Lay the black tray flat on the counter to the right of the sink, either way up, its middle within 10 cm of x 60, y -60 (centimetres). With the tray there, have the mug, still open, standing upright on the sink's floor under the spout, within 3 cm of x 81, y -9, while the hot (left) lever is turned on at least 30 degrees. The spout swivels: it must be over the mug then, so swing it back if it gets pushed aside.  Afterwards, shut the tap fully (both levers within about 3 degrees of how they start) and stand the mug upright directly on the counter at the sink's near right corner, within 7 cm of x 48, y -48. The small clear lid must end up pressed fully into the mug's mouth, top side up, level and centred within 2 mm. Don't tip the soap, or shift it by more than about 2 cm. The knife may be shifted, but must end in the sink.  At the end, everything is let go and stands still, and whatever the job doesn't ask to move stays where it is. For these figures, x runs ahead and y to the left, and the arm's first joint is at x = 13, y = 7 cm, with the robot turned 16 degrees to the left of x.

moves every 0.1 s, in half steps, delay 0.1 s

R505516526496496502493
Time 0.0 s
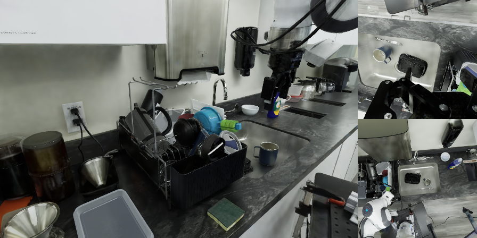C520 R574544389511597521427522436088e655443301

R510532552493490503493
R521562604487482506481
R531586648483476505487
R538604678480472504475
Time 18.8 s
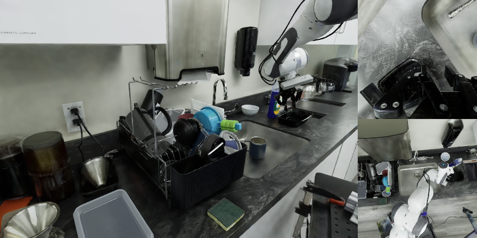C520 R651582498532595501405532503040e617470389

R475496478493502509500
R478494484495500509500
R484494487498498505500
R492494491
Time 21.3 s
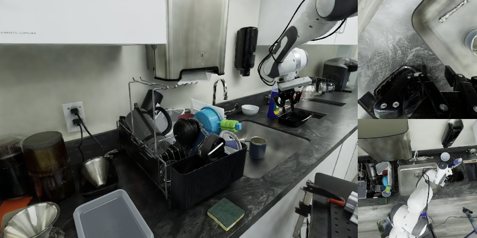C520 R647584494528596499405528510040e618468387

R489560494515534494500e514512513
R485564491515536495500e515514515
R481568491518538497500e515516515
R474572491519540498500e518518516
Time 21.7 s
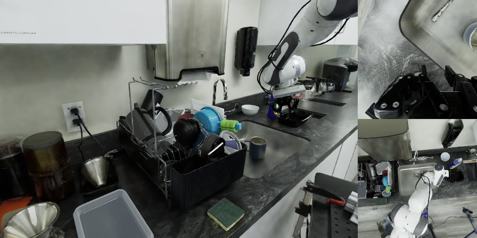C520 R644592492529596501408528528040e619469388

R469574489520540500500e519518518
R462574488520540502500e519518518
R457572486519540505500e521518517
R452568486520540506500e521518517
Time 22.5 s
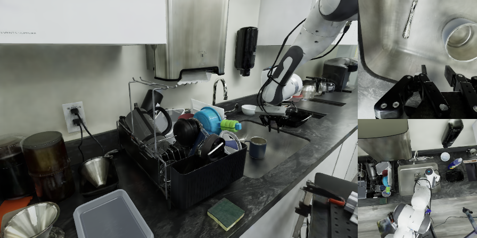C520 R628610485525596509424514564040e622471391

R453544483514530512500e519514514
R459540485512526512500e518514512
R465534489509524511500e516514513
R475528493506518508500e516514513
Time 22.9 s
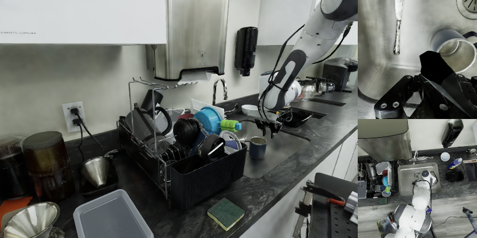C520 R619615482520597512433504574040e623472391

R487522499504514505500e516514511
R495516504503510503500e513512510
R503514507503506501500
R506514508
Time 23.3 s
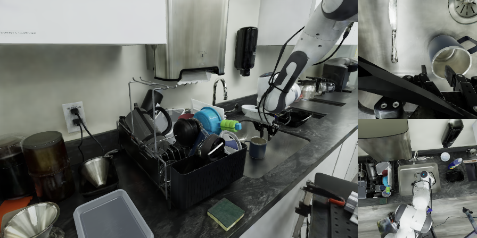C520 R616617480518598513437501578040e624472391

R508514508
R506514508
R505512507
R504510509
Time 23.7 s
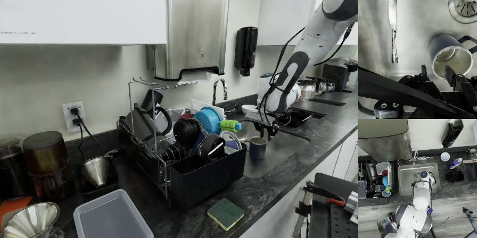C520 R616617480518597513438501578040e624472392

R500506509
R498502510
R498500505
hold
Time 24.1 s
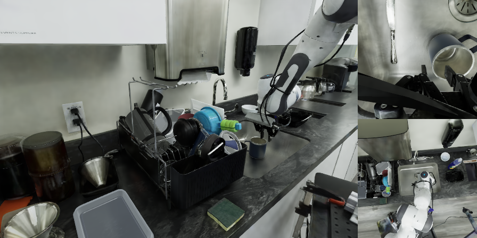C520 R617618481518597514438500579040e625473393

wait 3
R501516497
R504534498
R504552500
R507562506
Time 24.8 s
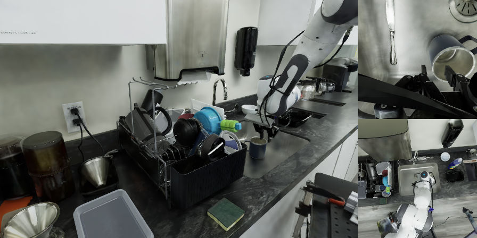C520 R617621481518598513438501579040e625475394

R509560511
R511554515
R506534515
R504516514
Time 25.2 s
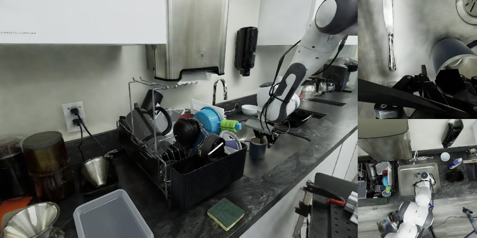C520 R618629480518598512439501579040e625480397

R500504511504500498460
R501496508502500499460
R501496506502500499462
R502498504502500499472
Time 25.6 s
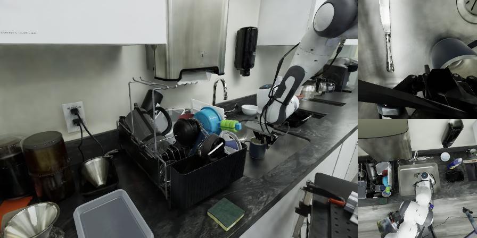C520 R618630482518598513439501579024e625482398

R501486502502500499481
R500476500500500500490
R499464498500500500494
R501452497500500500494
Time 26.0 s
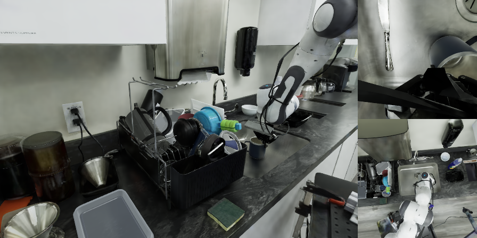C520 R618630482518597513438501579006e624482398

R500452496500500500494
R501458493
R501466487
R502472484
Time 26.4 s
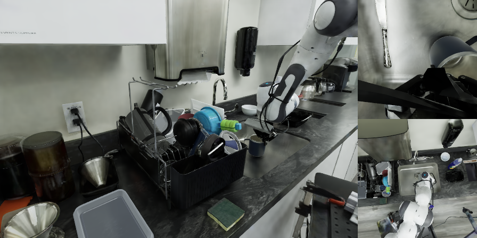C520 R618627484518597515438499579006e625481397

R501476482
R502476484
R502476484
R501480487
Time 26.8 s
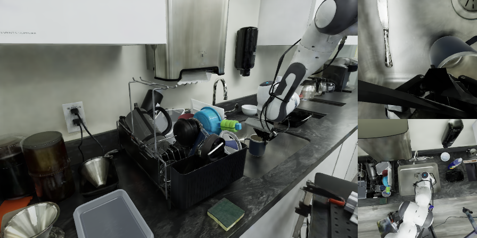C520 R618626483518597515439499579006e625480396

R499488492
R498496496
hold
R501506502
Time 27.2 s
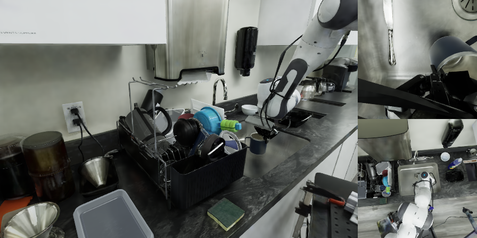C520 R618623482519597514438501579006e625477395

R501508502
R500506504
R500506504
R500506504
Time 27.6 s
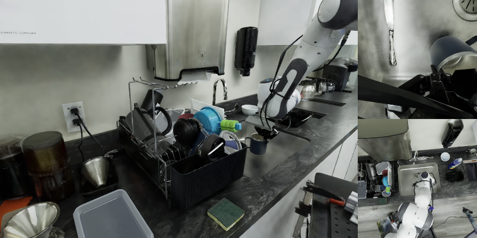C520 R618623481518597513438501579006e625477395

R500506504
R498506505
R498506505
R498504505
R498504505
R499502507
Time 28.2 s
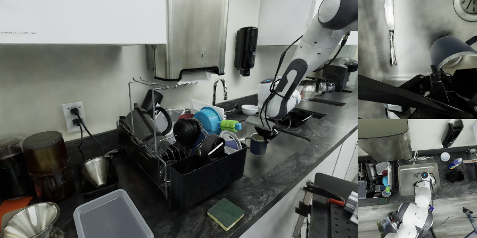C520 R618624481518598513439501579006e625477395

R499502507
R500500504
R476500500500498500494
R452500495500496500494
